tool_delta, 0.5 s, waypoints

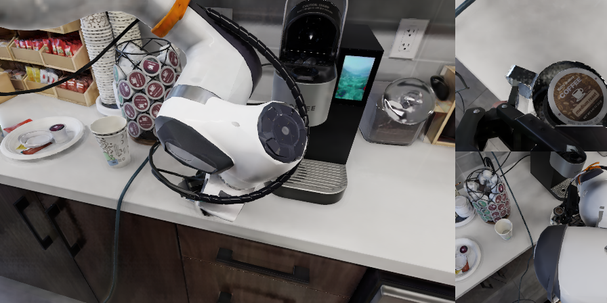R -41 427 449, -31 77 56, 89 2 46, 88. Camera 490, 0 60 80, 100 0 0

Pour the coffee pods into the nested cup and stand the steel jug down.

R495504504500500497460
